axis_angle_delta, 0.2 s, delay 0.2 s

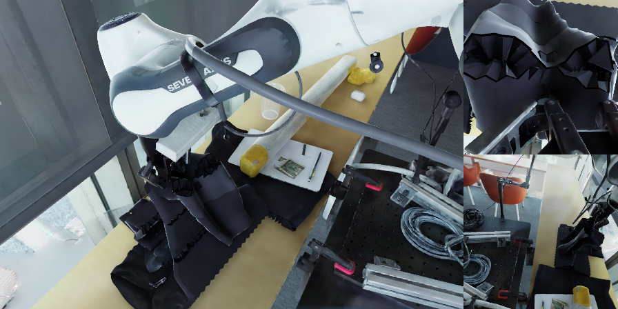R 648 243 225, -14 -1 -99, -5 100 0, 31. Camera 298 551 747, 40 -60 -69, -83 -55 0

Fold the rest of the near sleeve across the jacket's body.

position: 0.6 0.2 -1.1; rotation: 0.52 -0.83 0.20 0.2; gripper: 0.0
